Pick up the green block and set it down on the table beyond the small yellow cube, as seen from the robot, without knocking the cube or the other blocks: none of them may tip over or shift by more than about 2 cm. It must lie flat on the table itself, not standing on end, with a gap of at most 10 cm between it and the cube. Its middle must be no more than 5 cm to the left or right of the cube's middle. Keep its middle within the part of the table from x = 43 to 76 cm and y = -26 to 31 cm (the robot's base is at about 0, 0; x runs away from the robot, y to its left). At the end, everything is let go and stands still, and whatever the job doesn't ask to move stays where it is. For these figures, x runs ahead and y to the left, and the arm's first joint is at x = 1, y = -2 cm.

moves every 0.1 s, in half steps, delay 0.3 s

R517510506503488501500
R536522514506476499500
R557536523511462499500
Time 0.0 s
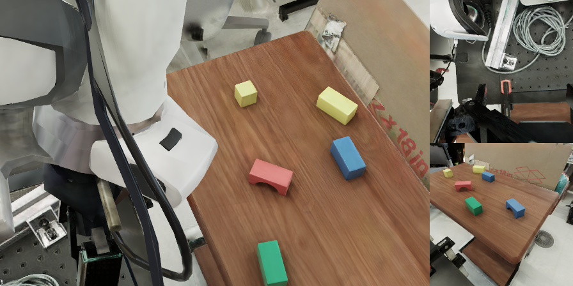C556 R464617297475594477466514593087e374507283

R571548529512452500500
R580554528512446500500
R587554529511444503500
R592552528511444503500
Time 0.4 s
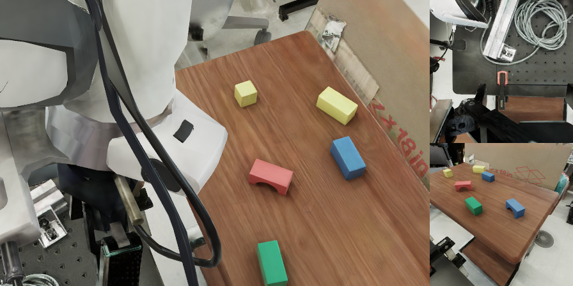C556 R469621300480596478453510588087e378506284

R595550529511444503500
R595550529512444500500
R594550527512444500500
R592552528511444499500
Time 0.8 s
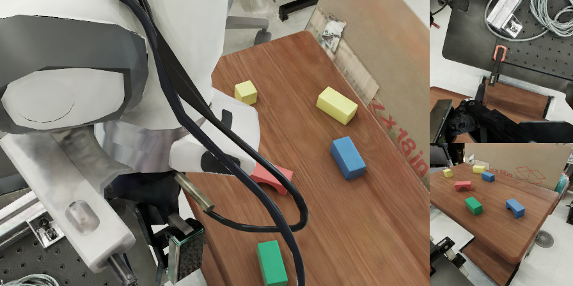C556 R480629305487597481431505573087e391504286

R592552528511444499500
R592554528511442499500
R590556529512442500500
R588558530512444500500
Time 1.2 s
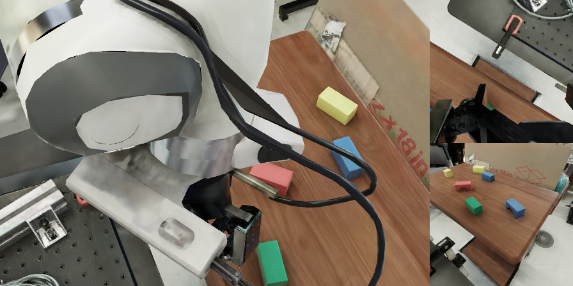C556 R492636310493599485414501551087e404503289

R588562533513446499500
R583564533513448499500
R574562529512452500500
R561552523510462501500
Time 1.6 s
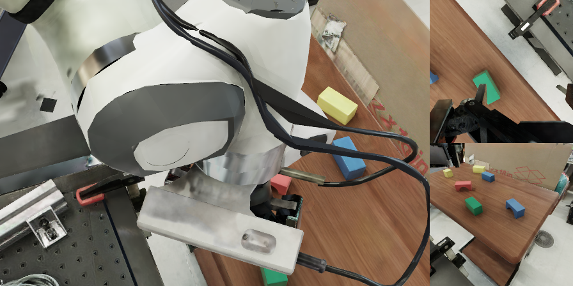C556 R503644314497599490403500524087e417505294

R552544519509468500500
R543536515509472500500
R536530512507476501500
R530526508506480499500
